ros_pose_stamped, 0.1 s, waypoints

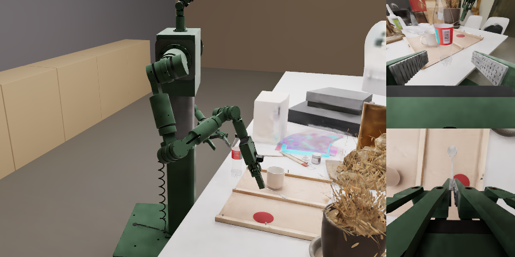R 450 -393 144, 37 -6 -93, -17 -99 -1, 4. L 269 43 128, 52 -77 -38, -83 -56 0, 85. Base. Camera 311 -1939 959, -10 93 -34, 99 10 0
right_pose: {position: {x: 0.4498, y: -0.3931, z: 0.1445}, orientation: {x: 0.978, y: -0.084, z: 0.192, w: 0.012}}
right_gripper: {position: 0.0041}
left_pose: {position: {x: 0.2691, y: 0.0432, z: 0.1281}, orientation: {x: 0.733, y: -0.389, z: 0.493, w: 0.263}}
left_gripper: {position: 0.0852}
base: {forward: 0.0000, left: 0.0000, turn_left: 0.000}

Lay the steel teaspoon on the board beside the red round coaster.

right_pose: {position: {x: 0.4393, y: -0.4596, z: 0.1011}, orientation: {x: 0.964, y: -0.086, z: 0.253, w: 0.016}}
right_gripper: {position: 0.0000}
left_pose: {position: {x: 0.2691, y: 0.0433, z: 0.1273}, orientation: {x: 0.733, y: -0.389, z: 0.494, w: 0.261}}
base: {forward: 0.0000, left: 0.0000, turn_left: -0.001}
